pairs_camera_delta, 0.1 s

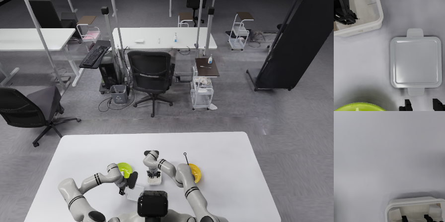R -89 473 1200, -1 63 78, 100 0 1, 33. L -286 532 1129, -1 65 76, -18 74 -64, 42. Camera 1248, 1 -65 -76

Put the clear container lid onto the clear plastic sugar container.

R: position x=+0 y=+1 z=-1 rotation rx=-0.1 ry=+0.0 rz=-0.1 grip=-6 | L: position x=+0 y=+0 z=+0 grip=-1
